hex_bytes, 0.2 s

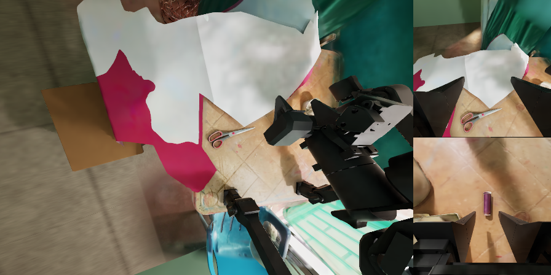R 572 448 -5, 1 92 -39, -100 0 -4, 43. L 251 216 51, 3 61 79, 100 -2 -2, 86. Camera 515, 25 97 -7, 97 -25 0

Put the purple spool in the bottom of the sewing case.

7DB80B8987FF8058087FF800800800800800800000
